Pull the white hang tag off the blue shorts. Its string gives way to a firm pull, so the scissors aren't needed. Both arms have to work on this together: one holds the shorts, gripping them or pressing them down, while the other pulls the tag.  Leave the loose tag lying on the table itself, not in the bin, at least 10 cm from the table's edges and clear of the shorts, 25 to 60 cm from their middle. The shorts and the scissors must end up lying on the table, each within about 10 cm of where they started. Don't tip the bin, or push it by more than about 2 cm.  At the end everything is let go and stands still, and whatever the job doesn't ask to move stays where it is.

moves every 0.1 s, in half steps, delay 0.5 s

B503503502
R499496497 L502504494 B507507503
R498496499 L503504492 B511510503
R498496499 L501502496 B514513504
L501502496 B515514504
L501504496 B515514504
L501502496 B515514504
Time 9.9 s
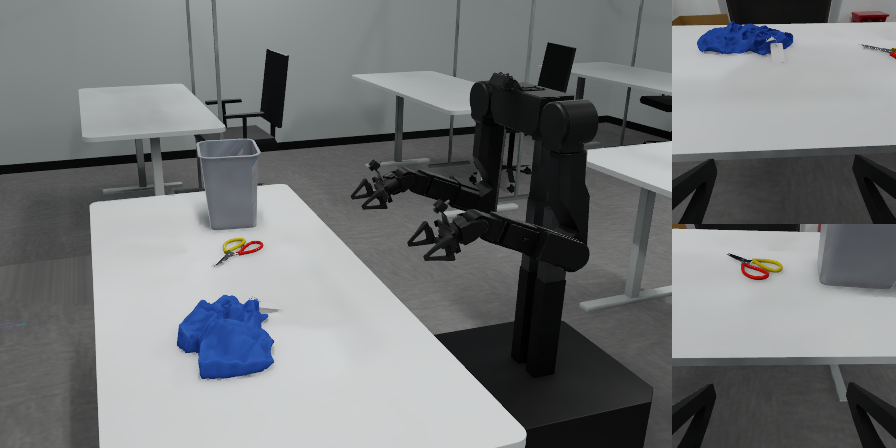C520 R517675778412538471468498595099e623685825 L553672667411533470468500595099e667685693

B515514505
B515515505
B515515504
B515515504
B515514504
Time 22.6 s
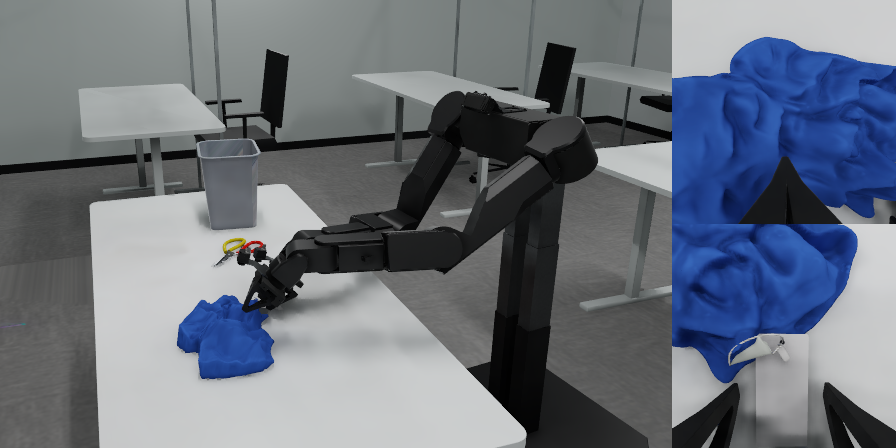C520 R456693631442577474459500591063e533668702 L448680598430571494490498599000e560642598

R499496497 L500502504
R496498503 L499502506
L500500504
L500500504
hold
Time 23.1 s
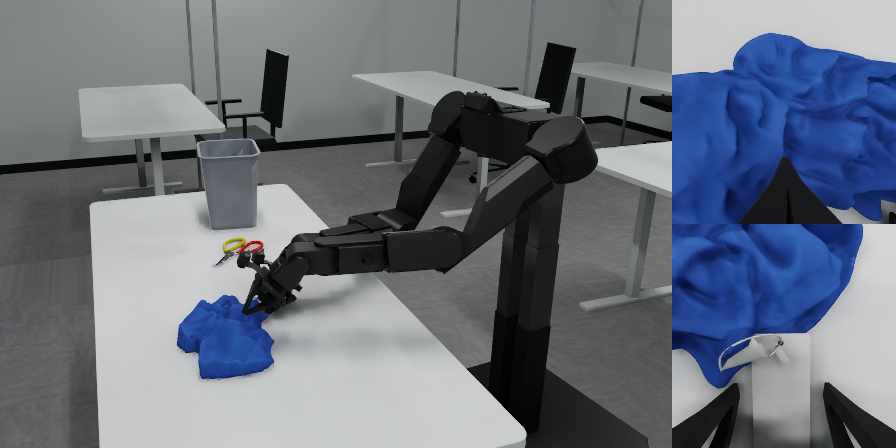C520 R456695630442578474459500591063e532667702 L449682597430571493489499599000e560642598

R500500500499500502460 L501508503
R499500502500500500460 L504516502
R502502501500500500475 L513536502
R502500501500500500485 L519552503
R502502501500500500485 L527576505
R502502501500500500485 L533592506501500494500
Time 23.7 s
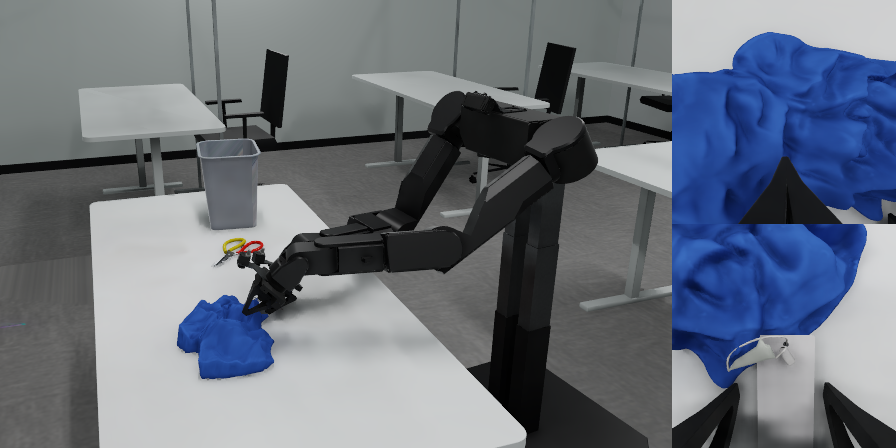C520 R455694630442577474459500591050e532667702 L448682597430571493489499599000e560642598

L534590504501500494500
Re489494508 L535586502502500492500
R509498513e496502521 L536582500504498488500
R518496527 L537576498503498486500
R527490536 L536570500503498486500
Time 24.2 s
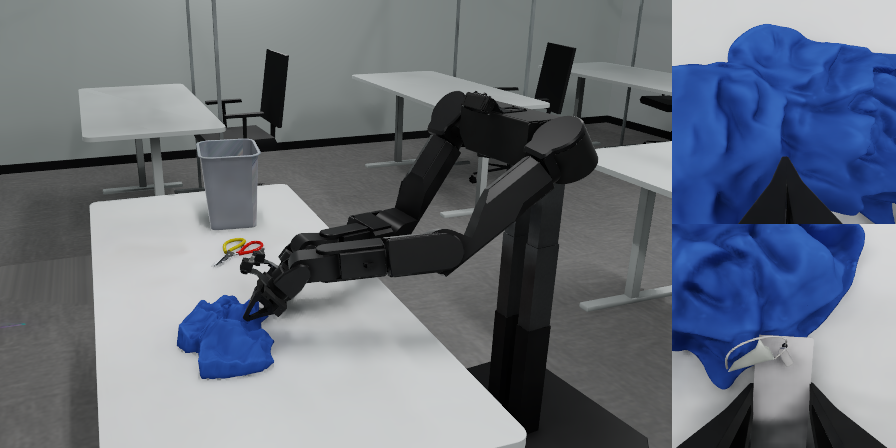C520 R455694630442577474459500591040e532667702 L449687597428569493490500599000e561644598

R531494549 L536566496502496487500
R513496540 L533560488502494487500
R511494537 L534560481502494487500e510506489
R520486519 L530554484501496489500e508504488
R523484516 L530550486496500489500
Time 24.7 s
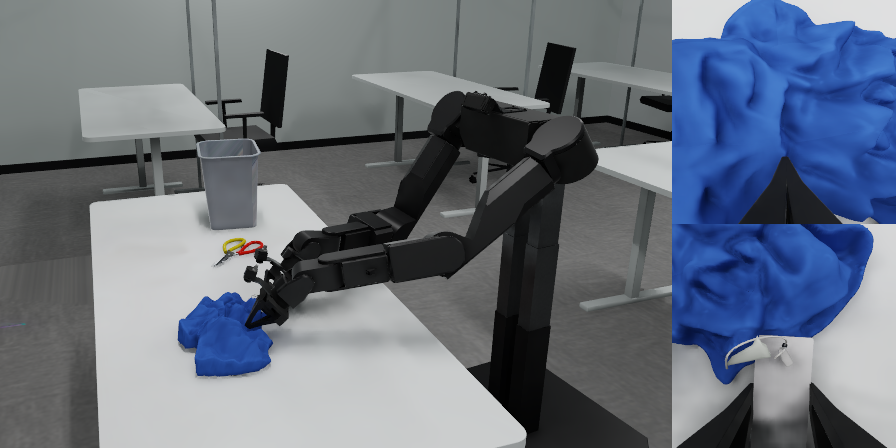C520 R459693632443577473457500590040e532668706 L450692599426567495492499600000e562645599

R517490515 L529550488499498488500
R513492513 L530550486499496488500
R513492509 L530550486499496488500
R513492509 L529550488499496488500
R512492513 L529550488501496489500
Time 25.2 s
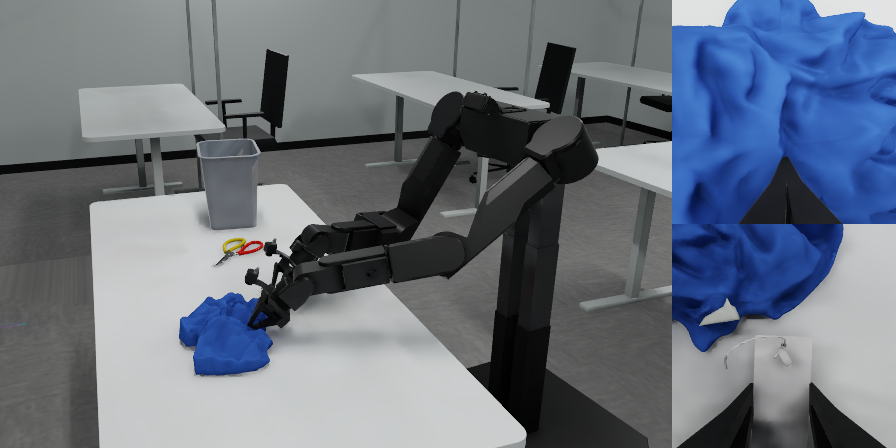C520 R463692641442577474459499591039e535671713 L450693600426567495492499600000e562645599

R512492513 L529550488501496489500
R511492510 L529550488501496489500
R508494506 L529552488501496489500
R506498501 L529552488502496487500e508504493
L529550488502496487500e506504492
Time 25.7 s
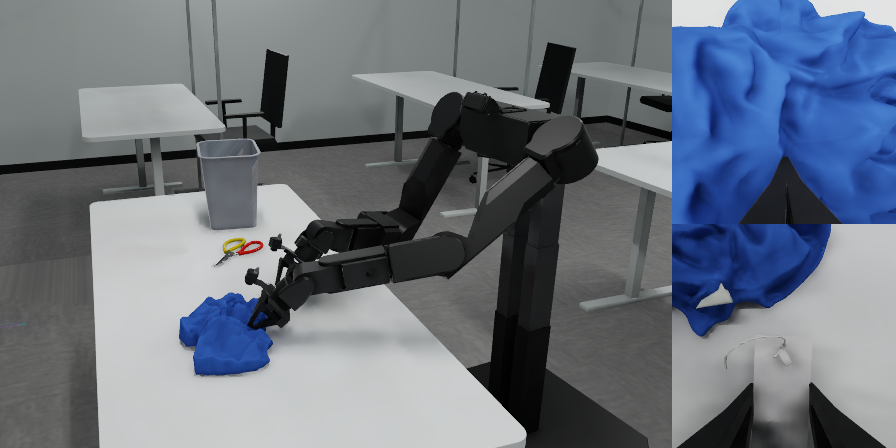C520 R465690644442577474459499591039e536672716 L450693600426567494492499600000e562645599

L530552486497498487500
L529550488499498488500
L529550488499498488500
L530550486499496488500
L530550486501496489500
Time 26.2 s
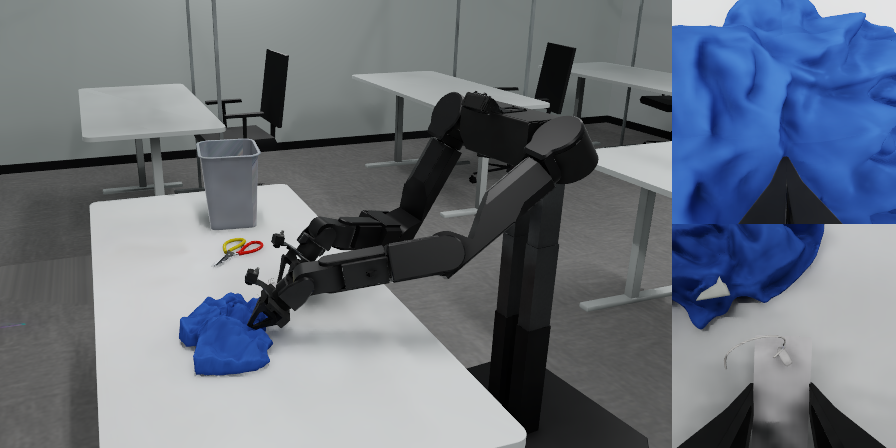C520 R466689645442577474459499591039e537673718 L450693600426567495491498600000e562645598

L529550488501498489500
L529552488501498489500
L530550486501496489500
L530552486499496488500
L529550488501496489500
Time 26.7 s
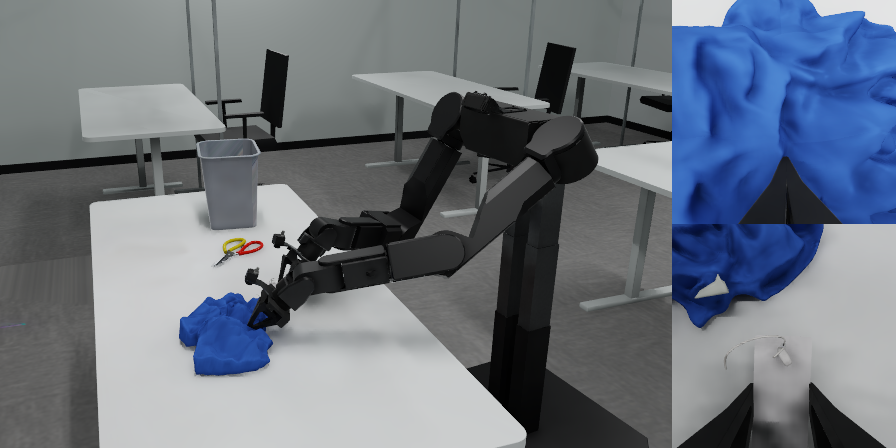C520 R466689645442577474459499591039e537673718 L450693600426567494491499600000e561644598

R517498506500492496490 L522526487501496489500
R533498514504486493490 L513500487501496489500
R538498526505482494490 L505472485500498491500
R539500524506478492490 L494444486
R540498523506480492490 L483420489
R537504519505480494490 L482404495500500509500
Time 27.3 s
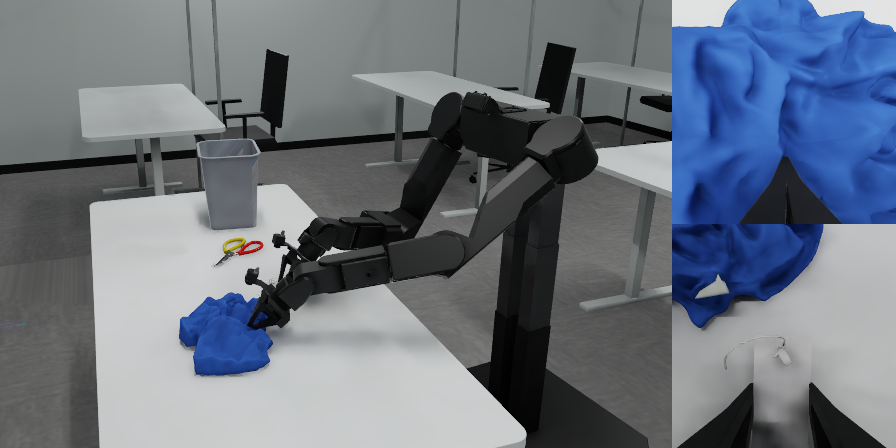C520 R467689645442577474458500591039e537673719 L450693600426568495492499600000e562644598

R536512514503482495490 L485400504501502512500
R528516516505486494490 L487410507501502512500
R523514512505486494490e491488531 L490424506502502510500
R516508508504490497490e486486529 L492436507501502507500
R509508509504492500490 L497444505501500507500
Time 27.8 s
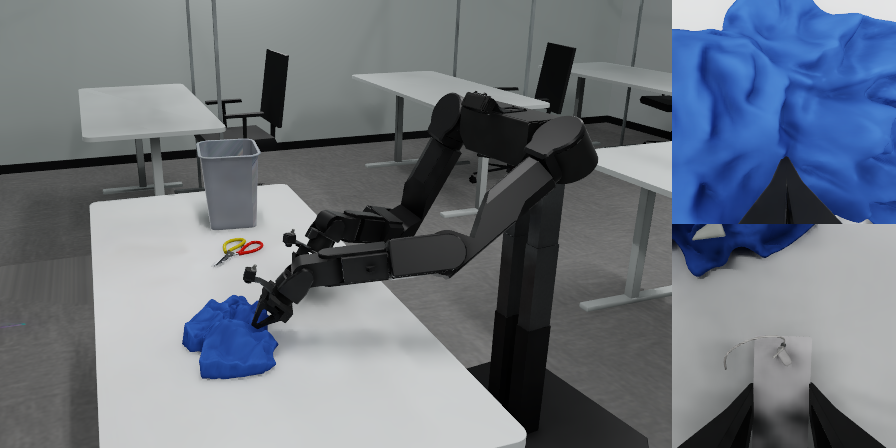C520 R476689651454583469445500583039e539674728 L453689597434575493489501599000e562643595

R509506500501492498490 L500450504500500509500
R509508500501492498490 L502456505502502510500e509498482
R507512504504494497490 L504466506501502507500e509498482
R508512506504494497490e485486517 L507476504
R508512502504494497490e482484518 L506472510
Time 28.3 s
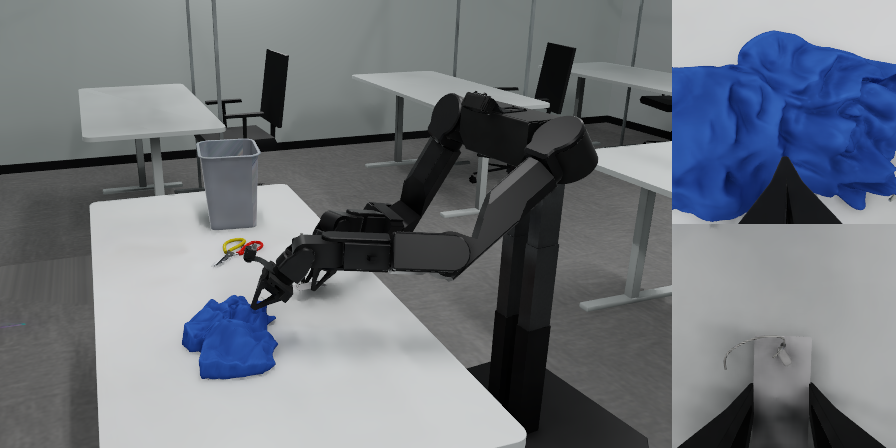C520 R482693654461586467436501577039e538672735 L454677597434574492490501599000e564643592

R501508507504496500490 L506476514
L504486509
L501492507
L501492507
L500492509
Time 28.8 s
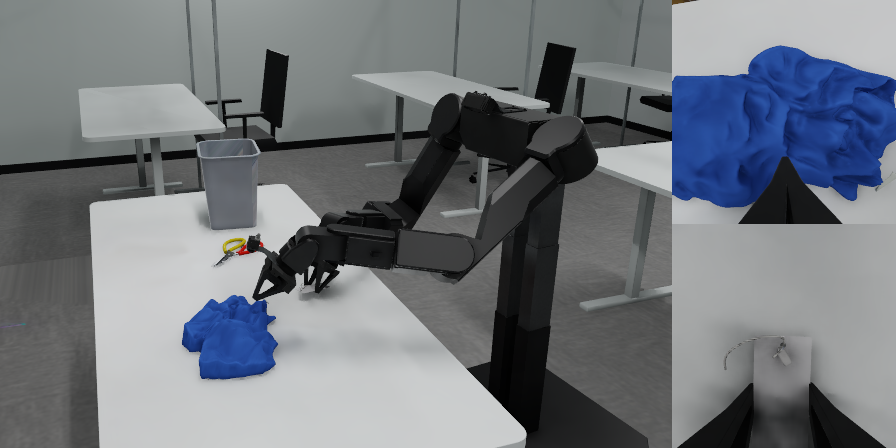C520 R485696655466588466432501573039e538672738 L455671597432573493489500599000e565643589

L500492509
L499494506
L498498504
hold
R500500500502498501526
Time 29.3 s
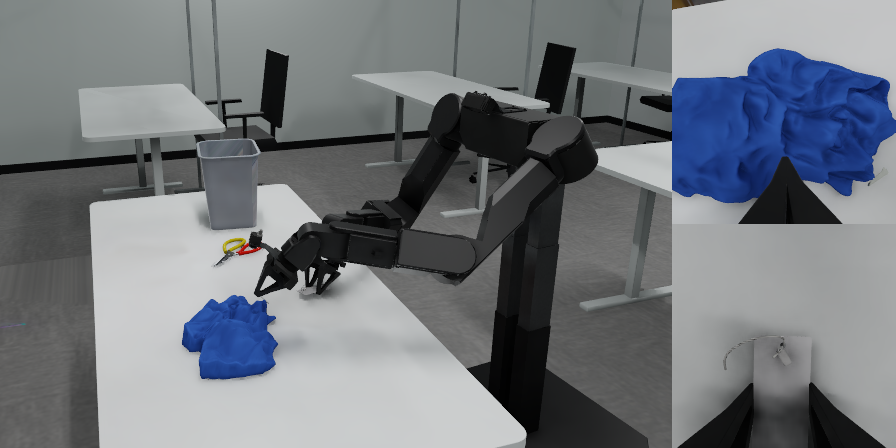C520 R485696655466588466432502573039e537671739 L456670597431572493490500599000e566643589

R501500498500498500526
R500500500500500500519
hold
hold
hold
